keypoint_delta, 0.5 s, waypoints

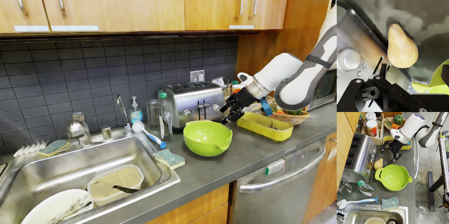R 227 305 730, -59 74 34, -17 29 -94, 80. Camera 403, -2 34 94, 100 6 0

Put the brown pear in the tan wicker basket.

R493519516499503494509504502
